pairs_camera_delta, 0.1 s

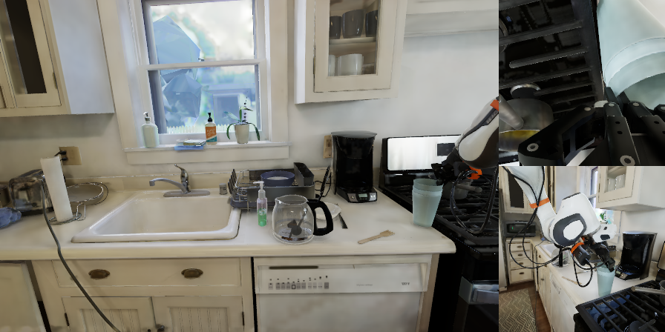R 686 61 868, 6 66 75, -98 -12 19, 6. Camera 453, -4 -97 -23

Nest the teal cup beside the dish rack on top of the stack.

position x=+1 y=+2 z=+0 rotation rx=-0.6 ry=-0.1 rz=-0.1 grip=+22
